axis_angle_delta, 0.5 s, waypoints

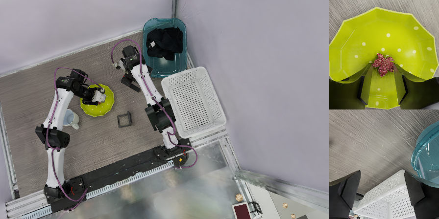R 376 -272 131, 11 11 -99, 64 -77 -1, 86. L 407 0 27, -28 -45 -85, -86 51 1, 42. Camera 9 -263 1107, 19 -7 -98, -35 -94 0

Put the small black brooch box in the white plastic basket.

right position: 0.0 0.0 0.0; rotation: 0.21 0.96 0.20 0.1; gripper: 8.6
left position: -0.1 0.1 0.1; gripper: 5.6
